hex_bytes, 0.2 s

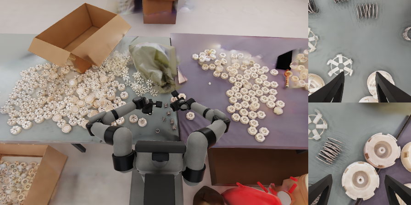R 165 1183 709, -32 82 47, 83 0 56, 73. L -24 1134 618, 28 96 -2, -8 0 -100, 43. Camera 1233, 0 85 52, 100 0 0

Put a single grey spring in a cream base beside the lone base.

8008008008008008002F98C093B8307F279A87A926
